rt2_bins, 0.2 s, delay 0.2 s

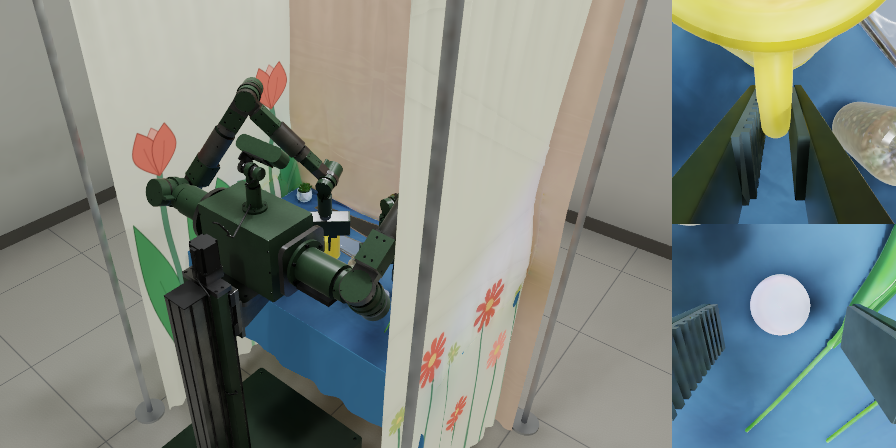R 349 -185 71, 1 0 -100, 82 -58 1, 63. L 309 22 131, 22 17 -96, 65 -76 1, 12. Camera -865 -1010 1289, 63 53 -56, 64 -76 0

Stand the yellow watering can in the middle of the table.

0 128 128 128 128 128 128 70 128 128 128 128 128 128 255
